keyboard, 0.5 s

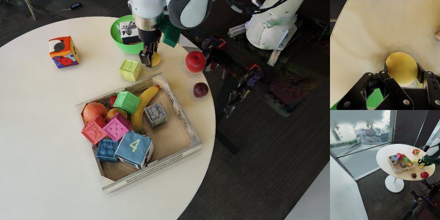R -48 623 528, 0 100 -1, -32 -1 -95, 54. Camera 648, 0 89 45, 100 0 0

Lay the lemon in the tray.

> d1 r41 s7 x40
